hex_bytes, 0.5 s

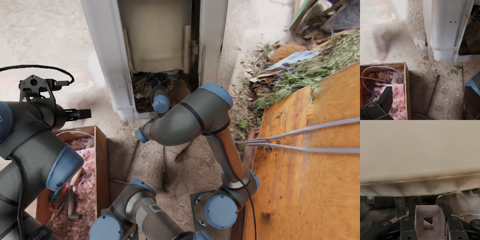R -63 898 666, -12 46 88, 99 6 10, 31. L -306 571 256, -4 88 47, 99 -2 12, 88. Camera 1242, 7 92 40, 100 -8 0

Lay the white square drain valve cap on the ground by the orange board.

7F58047B4800800800DCF800800800800800800000
